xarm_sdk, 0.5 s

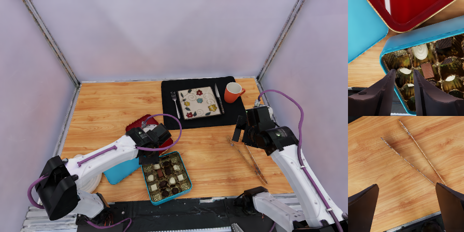R 229 -304 184, 55 -23 -80, -35 -94 3, 84. L 185 105 97, 29 3 -96, -1 -100 -3, 27. Camera -99 23 874, 55 -3 -83, -5 -100 1
right.set_servo_cartesian([229.1, -303.7, 183.8, 177.8, -36.7, -19.3])
right.set_gripper_position(850)
left.set_servo_cartesian([184.8, 105.1, 96.8, -178.1, -16.9, -0.9])
left.set_gripper_position(269)

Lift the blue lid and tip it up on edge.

right.set_servo_cartesian([229.3, -303.6, 183.9, 177.8, -36.8, -19.3])
left.set_servo_cartesian([269.1, 241.8, 99.6, -178.8, -10.3, -42.6])
left.set_gripper_position(259)
